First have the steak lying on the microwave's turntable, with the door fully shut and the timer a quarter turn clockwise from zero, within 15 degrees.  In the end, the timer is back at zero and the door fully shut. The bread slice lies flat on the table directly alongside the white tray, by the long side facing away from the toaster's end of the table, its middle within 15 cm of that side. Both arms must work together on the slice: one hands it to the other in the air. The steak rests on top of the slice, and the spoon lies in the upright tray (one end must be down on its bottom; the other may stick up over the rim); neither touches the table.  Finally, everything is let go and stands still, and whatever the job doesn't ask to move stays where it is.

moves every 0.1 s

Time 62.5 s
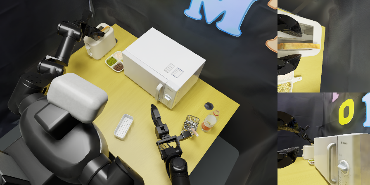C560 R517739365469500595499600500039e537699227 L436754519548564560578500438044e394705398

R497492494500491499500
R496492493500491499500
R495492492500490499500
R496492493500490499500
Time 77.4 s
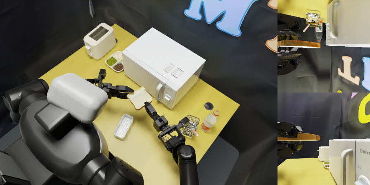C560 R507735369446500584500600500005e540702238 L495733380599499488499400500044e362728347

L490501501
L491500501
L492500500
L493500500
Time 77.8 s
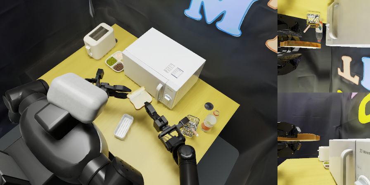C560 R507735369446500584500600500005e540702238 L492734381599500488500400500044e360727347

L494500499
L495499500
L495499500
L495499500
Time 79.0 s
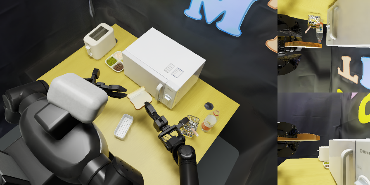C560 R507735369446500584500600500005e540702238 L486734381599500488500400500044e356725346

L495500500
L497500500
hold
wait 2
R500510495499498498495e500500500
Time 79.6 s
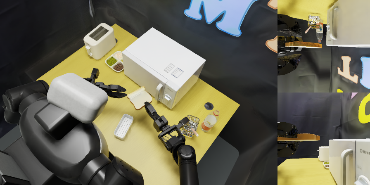C560 R507736369445500584501600500005e540702239 L485734382599500488500400500044e355724346

R499534482496494493495e501500502
R501563465491490489495e501499503
R505582449487487487495e502499503
R510585439484487488495e502499504
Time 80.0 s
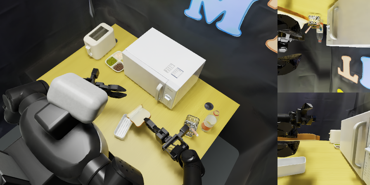C560 R507762352434521572517598488005e541702240 L485734381599500488500400500044e355724346

R513571441484489491495e501499503
R511545459489493494495e501500502
R506517485496498498495e501500501
R501502498
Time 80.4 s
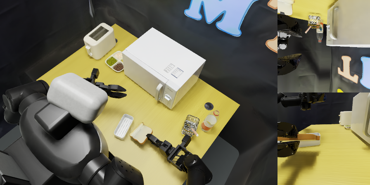C560 R510778338430534563525594477005e541702240 L485733381599500488500400500044e355724346

hold
hold
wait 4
R500504501
R499508501
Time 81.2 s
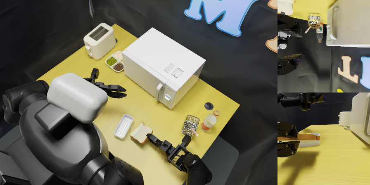C560 R510779338430534563525594478005e541702241 L485733381599500488500400500044e355724346

R498510500
R498509500
R498509500
R498508500
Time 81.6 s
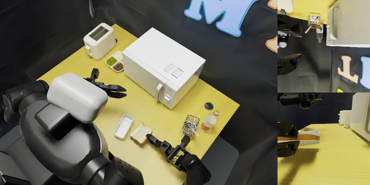C560 R510782339430534563525594478005e540704243 L485733381599500488500400500044e355724346

R499506499
R499505499
R499505500
R498506500
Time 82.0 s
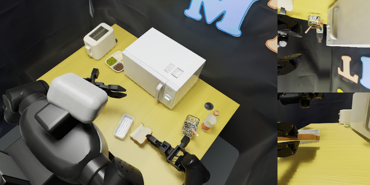C560 R510784339430534563525594478005e540705244 L485733381599500488500400500044e355724346

R498506500
R499505500
R499505500
R499505500
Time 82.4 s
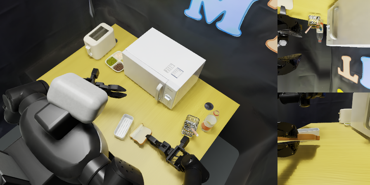C560 R510786339430534563525594478005e539706245 L485733381599500488500400500044e355724346

R499505500
R499505500
R499503500
R499503500
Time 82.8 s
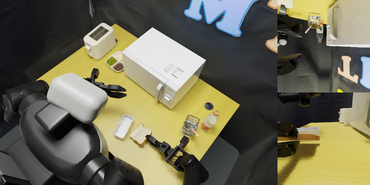C560 R510787339430534563525594478005e539707245 L485733381599500488500400500044e355724346

R499504500
R498505499
R499504499
R499503499
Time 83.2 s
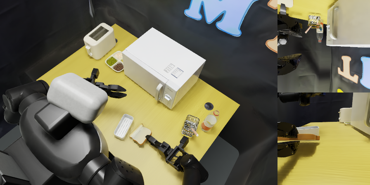C560 R509788339430534563525594478005e539707246 L485733381599500488500400500044e355724346

R499502499
hold
hold
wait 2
R499501500500500500533
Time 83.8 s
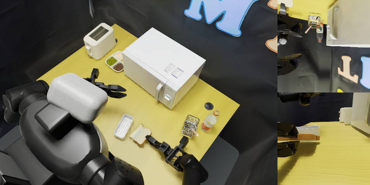C560 R509788339430534563525594478008e539707246 L485733381599500488500400500044e355724346

R499501500500500500533
R500501500500500500526
R500500499499500500510
hold
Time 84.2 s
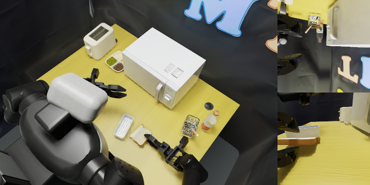C560 R509789339430534563525594477037e539707246 L485733381599500488500400500044e355724346

hold
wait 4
R501501500499500498500
R501502500498500497500
R501501499498500498500
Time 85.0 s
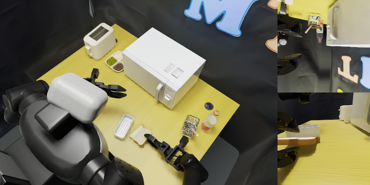C560 R510789339431537562527593475037e539707245 L485733381599500488500400500044e355724346

R501502498498500497500
R501502498497500497500
R501501499497500497500
R501502499498500497500
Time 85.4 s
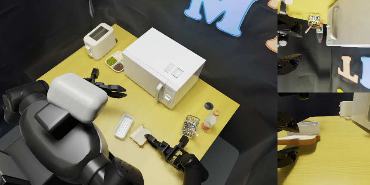C560 R510790338432541561531591472037e539706244 L485733381599500488500400500044e355724346

R501501499498500497500
R501502499497500497500
R501502499497500497500
R502502499498500497500
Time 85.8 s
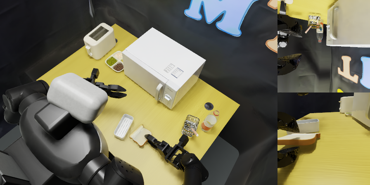C560 R510790338434547559535588469037e540704243 L485733381599500488500400500044e355724346

R502501499498500497500
R506501495498500497500
R509500492
R511501489
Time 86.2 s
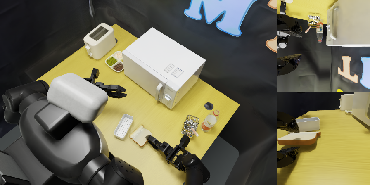C560 R513790336435549558537587467037e541703242 L485733381599500488500400500044e355724346

R512501490
R509502493
R508497494
R508493493
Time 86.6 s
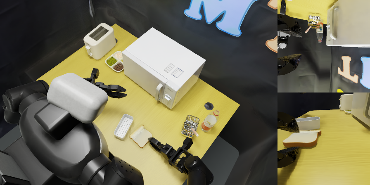C560 R515790333436549558537587467037e541702240 L485733381599500488500400500044e355724346

R510481493
R509471494
R511467494
R510468494
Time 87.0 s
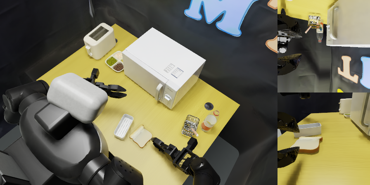C560 R519778329435549558536587467037e543695235 L485733381599500488500400500044e355724346

R506481497
R503494499
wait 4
L501501499e500500499
L502503498501500501500e501501498
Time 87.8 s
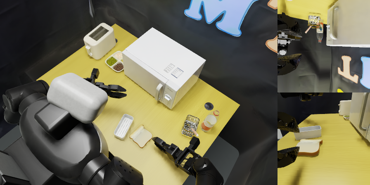C560 R521775329436550558537587467037e544692234 L485734381599500487500400500044e355724346

L503507496503500502500e502501498
L505510494506500503500e503502497
L507513493507501503500e504503496
L508514492508501503500e506504496
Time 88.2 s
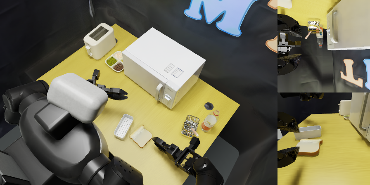C560 R521775329436550558537587467037e544692234 L487739379599506487505401490044e356725345

L509516492509501503500e507505495
L510517492511501503500e507505494
L511518492512501504500e508505494
L512518493513501504500e509506494
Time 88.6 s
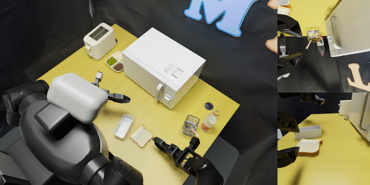C560 R521775329436550558537587467037e544692234 L490748376598515487511404473044e359727343

L512517494515501504500e510506493
L512517496516501504500e510506493
L512515498516501504500e511506493
L513515500516501504500e512506493
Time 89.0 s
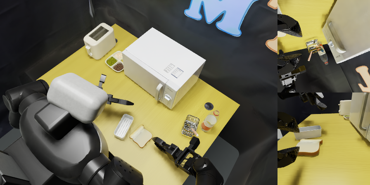C560 R521775329436550558537587467037e544692234 L494757375596525491517415451044e362729340

L513512502517501504500e512506493
L512510505518500504500e512506492
L512507507518500503500e512505492
L512505508518501503500e512505493
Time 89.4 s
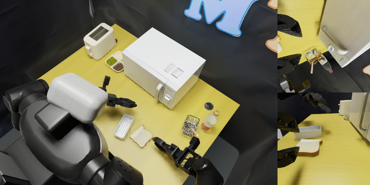C560 R521775329436550558537587467037e544692234 L498762379594533498522433430044e367731337

L512502510518500503500e513505493
L511499512518500503500e513505492
L510496512518500503500e512504493
L509493514517499503500e512504493
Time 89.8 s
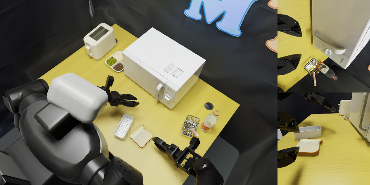C560 R521775329436550558537587467037e544692234 L501764384592538507526453416044e371733335

L509491514516499502500e512504493
L508490515516499502500e512503494
L507489515515499502500e511503494
L507487513513498502500e511503495
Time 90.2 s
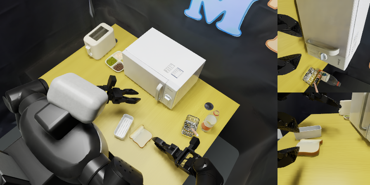C560 R521775329436550558537587467037e544692234 L503760392590539520530478407044e376734332

L506486513512498502500e510502495
L504486512511499502500e509502496
L503487510510499501500e508502496
L503488509508498501500e506501496
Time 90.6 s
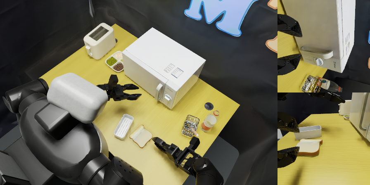C560 R521775329436550558537587467037e544692234 L504756397588539528533494406044e379735331

L503491506506499501500e506501497
L503492505505499500500e504501498
L502495502e503500499
L501497501e502500499
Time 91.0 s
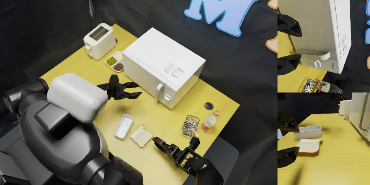C560 R521775329436550558537587467037e544692234 L504754399587537531533500406044e380735330

hold
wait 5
R499500503e500502501
R499501511503503501500e498505501
R498500523508506502500e496509501
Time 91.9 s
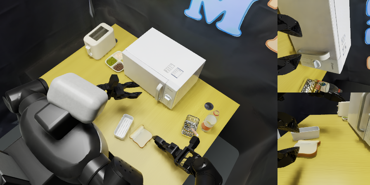C560 R521775332437547562536588469037e544694234 L504753399587537531534499406044e380735330

R497502528510508502500e493513500
R496501533512510502500e491516499
R498499536514513503500e489517498
R500497534515514503500e487519497
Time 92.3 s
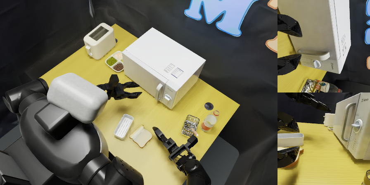C560 R522774347449533579531593481037e540700234 L504753399587537531534499406044e380735330

R502497529515515502500e485519496
R506495525515516502500e484519495
R508495518514516502500e483518495
R511496513512516501500e483517495
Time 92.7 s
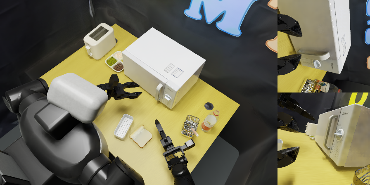C560 R526772357466515593527596494037e535706232 L504753399587537531534499406044e380735330

R510497507510514501500e484514495
R509497503508512501500e486512495
R508498500506509500500e489508496
R505498499503506500500e493505497
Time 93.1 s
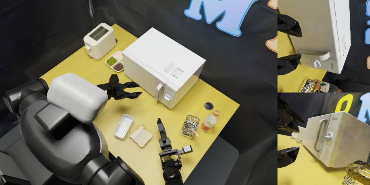C560 R530770358484504599527596501037e529711231 L504753399587537531534499406044e380735330

R502500500e497502499
hold
hold
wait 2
R501499503501501500500e498503502
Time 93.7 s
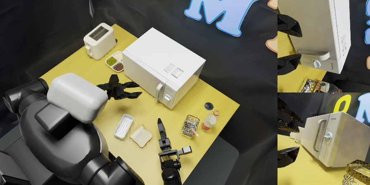C560 R531770359485503599527596501037e528712231 L504753399587537531534499406044e380735330

R501498510502504500500e495507505
R502497519504508501500e490513509
R500496526505511502500e485519513
R502495531505514502500e480523517
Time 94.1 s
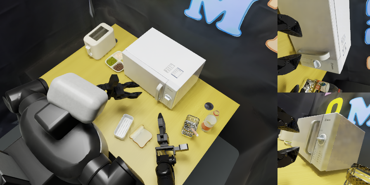C560 R533768368499497600527596503037e524717235 L504753399587537531534500406044e380735330

R504494532506517503500e476525520
R504493530506520505500e471526523
R503494527504521507500e468525525
R502494522504521508500e466523526
